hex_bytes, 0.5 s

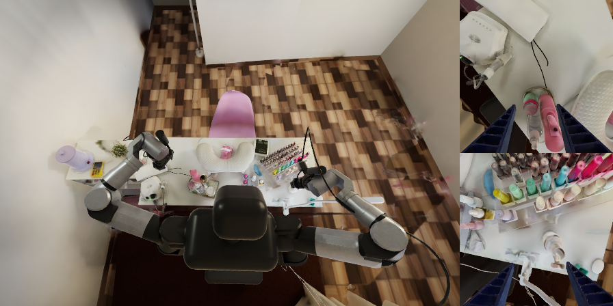R 365 999 235, -7 96 29, 97 0 22, 67. L -357 957 334, -14 98 10, 51 -1 86, 55. Camera 1234, -1 92 38, 100 1 0

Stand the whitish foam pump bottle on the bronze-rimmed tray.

7988D187A7F480082B565800800800800800800759
